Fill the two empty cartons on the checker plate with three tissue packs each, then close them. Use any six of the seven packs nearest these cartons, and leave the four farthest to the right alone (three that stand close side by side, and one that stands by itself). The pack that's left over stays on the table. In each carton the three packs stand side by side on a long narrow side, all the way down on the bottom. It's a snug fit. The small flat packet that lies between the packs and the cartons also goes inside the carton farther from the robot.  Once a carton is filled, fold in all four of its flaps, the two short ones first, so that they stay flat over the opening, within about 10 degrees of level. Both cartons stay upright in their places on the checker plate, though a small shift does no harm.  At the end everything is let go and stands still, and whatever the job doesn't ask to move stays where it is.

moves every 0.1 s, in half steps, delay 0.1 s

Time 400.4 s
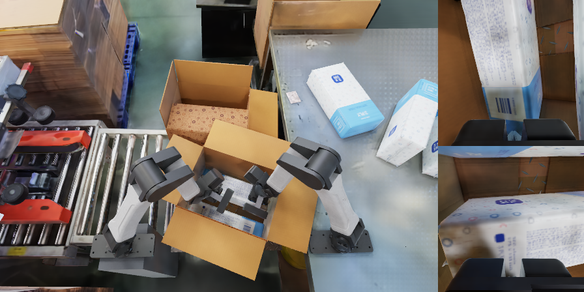C562 R545767347486596522409478536000 L488760348529586542457551426000

R494510492 L515514559515510504500
R494508492 L507520542508506504500
R494508492 L500528520504502505500
R494508492 L495532506
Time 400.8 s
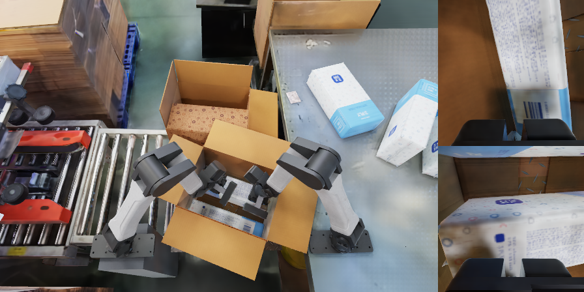C562 R545767347486596522409479536000 L493759358533581549455559433000

R494508489 L477552480490500510500
R494508489 L458570461480502517500
R491512479 L448584451471502522500
R488514471494496502500 L442596446467502525500
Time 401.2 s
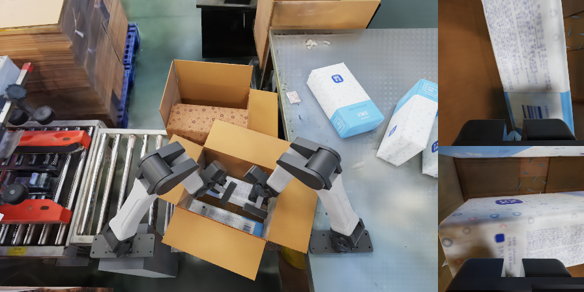C562 R545767347486596522409479536000 L492762358532582548454557432000

R484520459488494504500 L448580451470500523500
R481526444479490506500 L449574449470500520500
R482524446478488507500 L446576445469502521500
R480522447478488507500 L446578448469500521500
